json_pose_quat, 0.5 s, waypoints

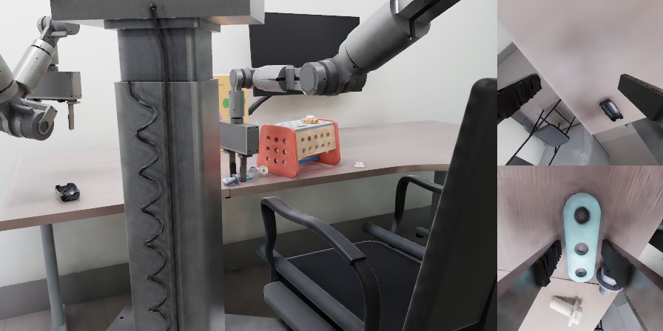R 458 -21 13, 0 0 -100, -71 -71 0, 48. L 411 549 170, -2 2 -100, 4 -100 -2, 96. Camera -810 -273 369, 96 16 -24, 17 -99 -1
{"right": {"position": [0.458, -0.021, 0.013], "rotation": [0.002, 0.924, -0.382, 0.001], "gripper": 0.048}, "left": {"position": [0.411, 0.549, 0.170], "rotation": [0.011, -1.000, -0.020, 0.010], "gripper": 0.096}}

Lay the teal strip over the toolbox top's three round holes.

{"right": {"position": [0.457, -0.021, 0.013], "rotation": [0.002, 0.923, -0.386, 0.001], "gripper": 0.037}}
